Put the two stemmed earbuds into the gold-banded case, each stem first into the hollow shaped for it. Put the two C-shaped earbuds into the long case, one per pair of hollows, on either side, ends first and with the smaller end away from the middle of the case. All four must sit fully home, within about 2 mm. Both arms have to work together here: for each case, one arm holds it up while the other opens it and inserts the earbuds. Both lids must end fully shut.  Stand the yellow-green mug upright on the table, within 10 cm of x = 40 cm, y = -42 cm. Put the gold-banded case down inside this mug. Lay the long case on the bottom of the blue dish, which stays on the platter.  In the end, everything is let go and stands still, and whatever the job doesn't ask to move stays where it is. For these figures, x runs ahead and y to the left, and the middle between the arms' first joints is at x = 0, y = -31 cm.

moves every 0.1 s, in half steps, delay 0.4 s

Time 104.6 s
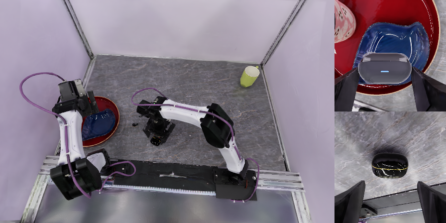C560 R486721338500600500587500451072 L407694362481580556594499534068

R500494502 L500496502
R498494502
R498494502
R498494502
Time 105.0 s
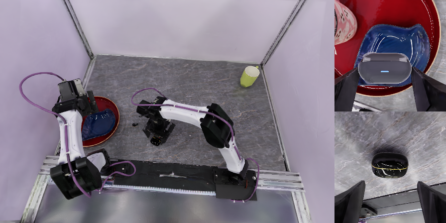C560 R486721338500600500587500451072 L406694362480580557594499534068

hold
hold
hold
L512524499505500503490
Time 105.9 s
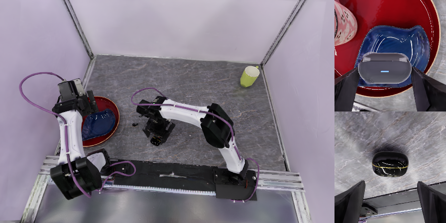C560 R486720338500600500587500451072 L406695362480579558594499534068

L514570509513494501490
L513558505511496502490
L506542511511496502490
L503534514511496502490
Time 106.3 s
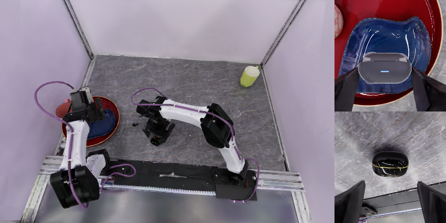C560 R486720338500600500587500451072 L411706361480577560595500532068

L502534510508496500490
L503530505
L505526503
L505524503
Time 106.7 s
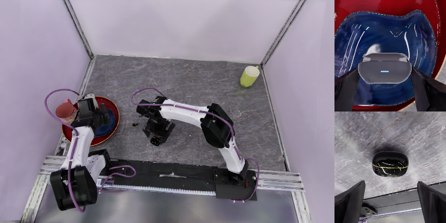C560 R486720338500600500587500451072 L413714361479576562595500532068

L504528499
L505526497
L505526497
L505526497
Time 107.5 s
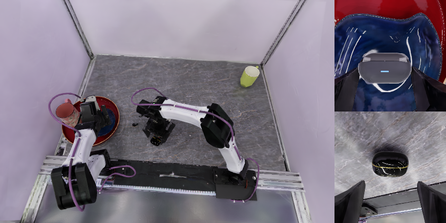C560 R486720338500600500587500451072 L413720362478572565594499534068

L505512495
L507514494
L507514492
L505514493
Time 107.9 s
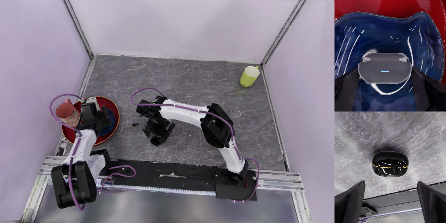C560 R486720338500600500587500451072 L413721362478572565594499534068

L503508495
hold
hold
hold
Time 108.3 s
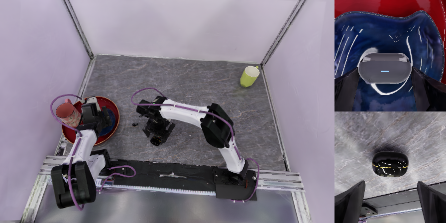C560 R486720338500600500587500451072 L413722362478573565594499534068

hold
L500500500500500500514
L500500500500500500511
L500500500500500500510
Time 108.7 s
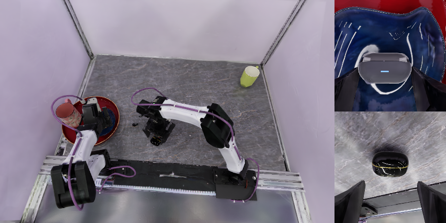C560 R486720338500600500587500451072 L413723362478573565594499534068

hold
hold
hold
L501486496
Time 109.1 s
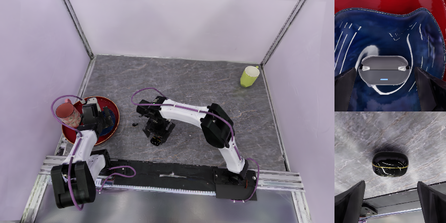C560 R486720338500600500587500451072 L413723362477573565594499534078

L501472494
L505442485
L507414478
L511418465494500499500
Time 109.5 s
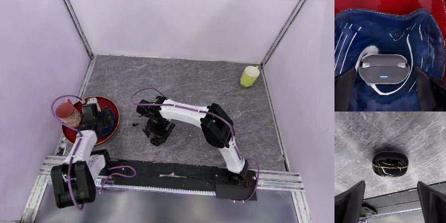C560 R486720338500600500587500451072 L413723362477573565594499534078

L511444446483500498500
L513456438479498496500
L513448440481498498500
L515400476504500499500
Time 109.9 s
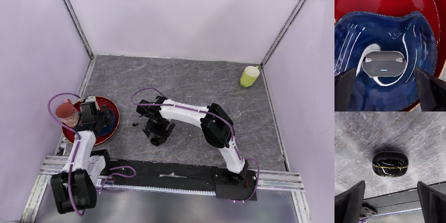C560 R486720338500600500587500451072 L414714361477571567594498534078

L514366509521502502500
L517342539533504501500
L518334555537506502500
L521332567540506504500
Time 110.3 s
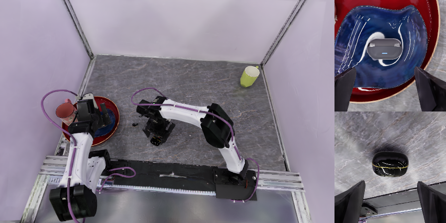C560 R486720338500600500587500451072 L416705356478573565594499533078

L522334573540506504500
L523338575542506503500
L523336577544504505500
L521352569538502504500
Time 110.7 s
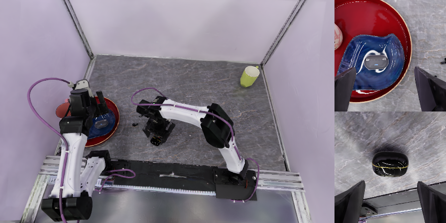C560 R486720338500600500587500451072 L419680362480559578596494529078

L520368563534502505500
L515398550525500503500
L512420538519500504500
L507442521513500503500
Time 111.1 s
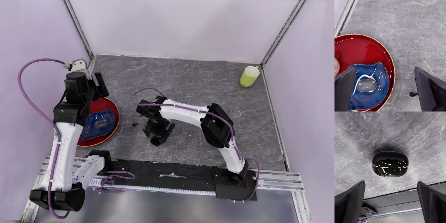C560 R486720338500600500587500451072 L424658373484544588597491523078

L500456510511500502500
L494466501509498502500
L496472499509498502500
L496470499509498502500
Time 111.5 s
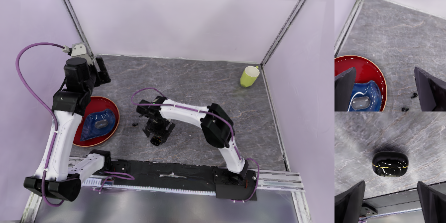C560 R486720338500600500587500451072 L427646381485536592598490520078

L496470499508500500500
L498472498508500500500
L498480498506500501500
L500492498
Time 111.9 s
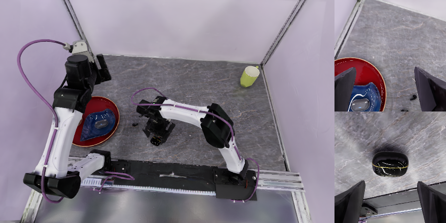C560 R486720338500600500587500451072 L428645383484535592597491520078

hold
hold
hold
hold
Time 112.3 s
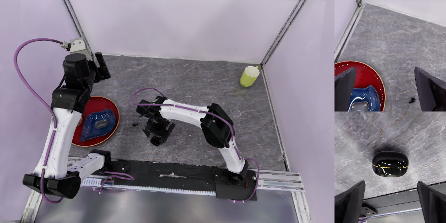C560 R486720338500600500587500451072 L427642383484532593597490520078

R503518503500508500500
R503530505500512500500
R505538505500516500500
R506544501498512498500
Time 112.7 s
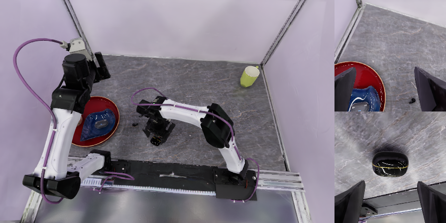C560 R486720338500600500587500451072 L427642383484532593597490520078

R506542501498510498500
R503538503500506500500
R506538501
R508538500
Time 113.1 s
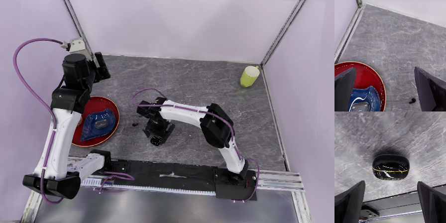C560 R486722338500600500586500449072 L427642383484532593597490520078

R508540500497504497500
R508536500497504497500
R510538500497504495500
R512540497497504495500
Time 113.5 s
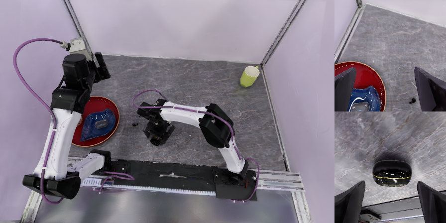C560 R485725338499600501585502447072 L427642383484532593597490520078

R514540497494504493500
R514538497494504493500
R514536497494504493500
R514536497494504493500
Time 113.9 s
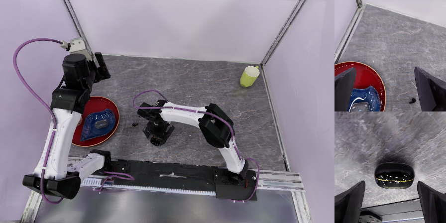C560 R485726338497600502585503447072 L427642383484532593597490520078

R514536497494504493500
R514534497494504493500
R512524497497504495500
R506512501
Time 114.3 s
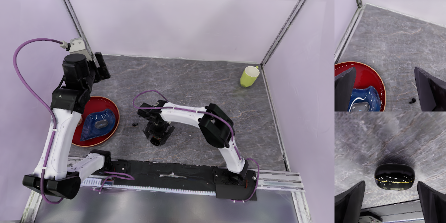C560 R485726339497600502585504447072 L427642383484532593597490520078

R502504500
R502504500
R502504500500500500460
R502504500500500500460
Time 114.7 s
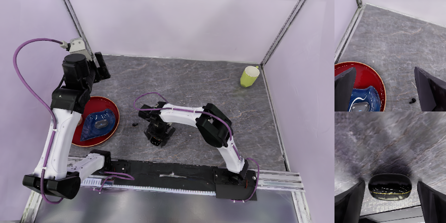C560 R486730338500600500584500446072 L427642383484532593597490520078

R498504502500500500460
R500504502500500500460
R500504502500500500460
R500504502500500500460
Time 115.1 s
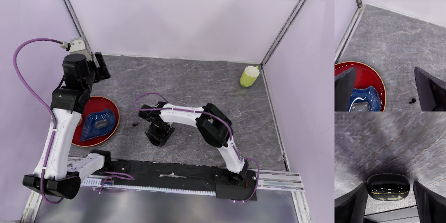C560 R487730338500600499584500446061 L427642383484532593597490520078

R506496499500492498490
R511486495499484496490
R509482494499448496490
R508478492499412496490
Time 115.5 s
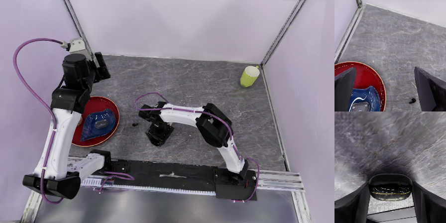C560 R486730338500600500584500445054 L427642383484532593597490520078

R492480500502404500490
R479480507505412503490
R482488504505438503490
R491494498502458502490
R498496492502474500490
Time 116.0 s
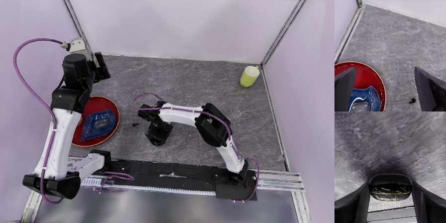C560 R487730338500600499593500463054 L427642383484532593597490520078

R500498492502482498490
R498498492502486498490
R499498494502488498490
R499498494502488498490
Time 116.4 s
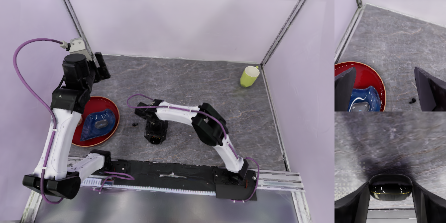C560 R485730339499600500599501488054 L427642383484532593597490520078

R499498494502490498490
R499498494502490498490
R499498494502490498490
R499498496502490498490
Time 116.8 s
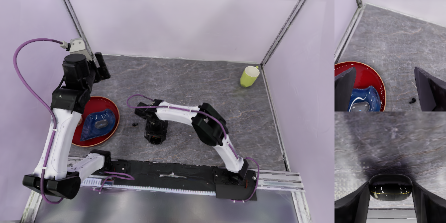C560 R485730339499600500599501489054 L427642383484532593597490520078

R499498496502494498490
hold
hold
hold
hold
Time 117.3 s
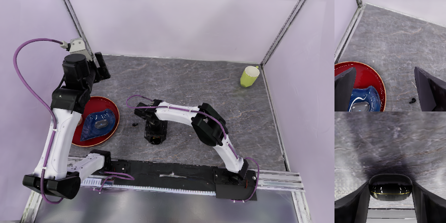C560 R485730339499600500600501493054 L427642383484532593597490520078

R498498498500500502519
R498498498498500502519
R498498498498500502518
hold
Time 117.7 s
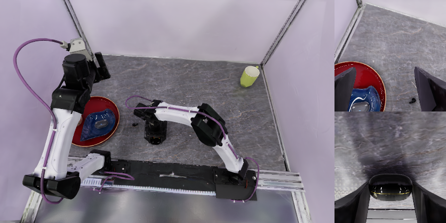C560 R485730339500600501600500494054 L427642383484532593597490520078

hold
hold
hold
R502484498
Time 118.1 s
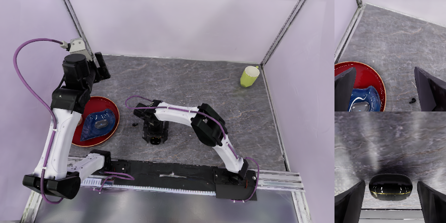C560 R485730339500600501600500494072 L427642383484532593597490520078

R502472498
R502454498
R498436500
R493440516524504499500
R492450528546506494500
R493452541578512491500
R489442552603516492500
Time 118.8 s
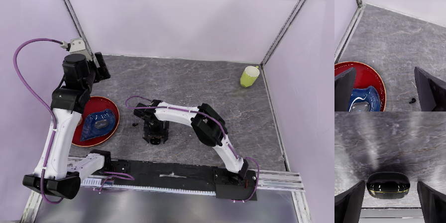C560 R486729338501600500600499494072 L427642383484532593597490520078

R488430548614518497500
R483424545618516505500
R486426532613512512500
R490426521608508515500
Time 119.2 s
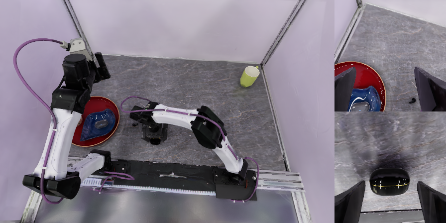C560 R486727340507599512600494495072 L427642383484532593597490520078

R494430511594504518500
R493430504583500523500
R498436500564498523500
R502442498549498520500
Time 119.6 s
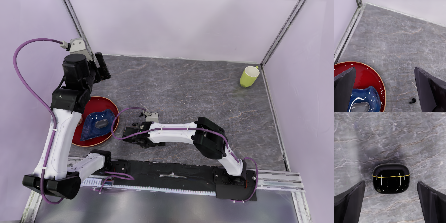C560 R485724339513578561599489493072 L427642383484532593597490520078

R495444505535500521500
R493446514525502521500
R491450516519504520500
R493452516516504517500
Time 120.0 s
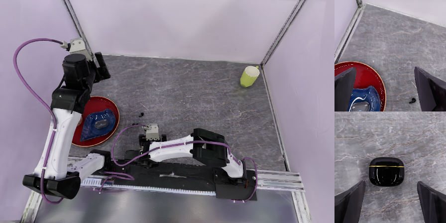C560 R486722335509555583599490496072 L427642383484532593597490520078

R493454514514504517500
R493456514514504515500
R494460511511502514500
R496472509508502508500
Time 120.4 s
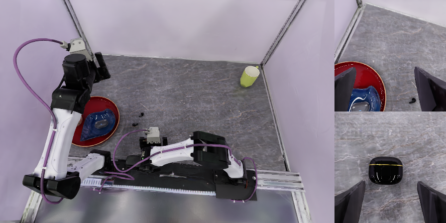C560 R486721334507549587600492496072 L427642383484532593597490520078

R499490504
hold
R502508500
R502508500
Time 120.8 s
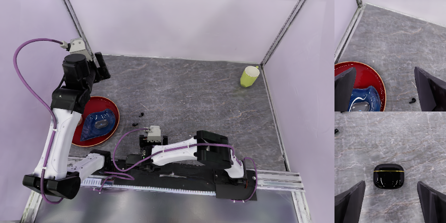C560 R486717336505546589600498495072 L427642383484532593597490520078

R502508500
R502508500
R502508498
R502508498
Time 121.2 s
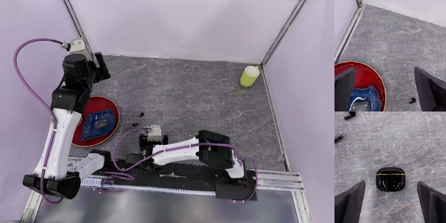C560 R485714336505544590600501494072 L427642383484532593597490520078

R502508498
R500508500
R500508500
R500508498
R500506498
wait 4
R501508512
R502514526
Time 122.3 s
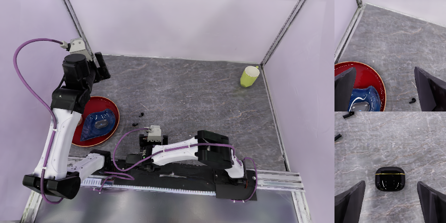C560 R485715336505544590600500494072 L427642383484532593597490520078

R503530524
R506542519
R503534514
R499536506
R499534506
R503536505
R505532505
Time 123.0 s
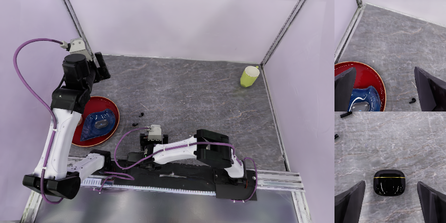C560 R486718338505544590600500495072 L427642383484532593597490520078

R505528505
R505526505
R505526505
R507526505
